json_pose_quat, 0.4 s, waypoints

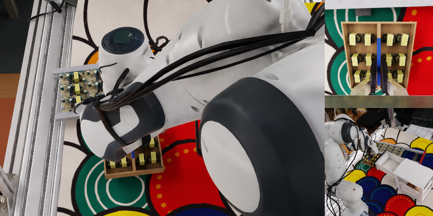R 439 248 75, 0 0 -100, 12 -99 0, 6. Camera -7 207 892, 54 -3 -84, -2 -100 2
{"arm": {"position": [0.439, 0.248, 0.075], "rotation": [0.002, -0.998, -0.060, 0.001], "gripper": 0.006}}

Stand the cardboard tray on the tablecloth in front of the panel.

{"arm": {"position": [0.440, 0.247, 0.057], "rotation": [0.000, -0.998, -0.060, -0.001], "gripper": 0.003}}
